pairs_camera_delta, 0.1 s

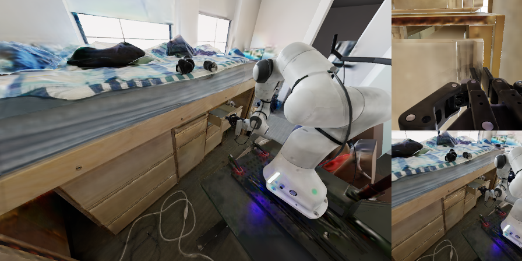R 283 -116 1125, -71 -35 61, -3 -85 -52, 12. Camera 111, 4 -81 -59

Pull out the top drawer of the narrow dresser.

position x=+39 y=+25 z=-30 rotation rx=-0.9 ry=-0.5 rz=-0.3 grip=-11
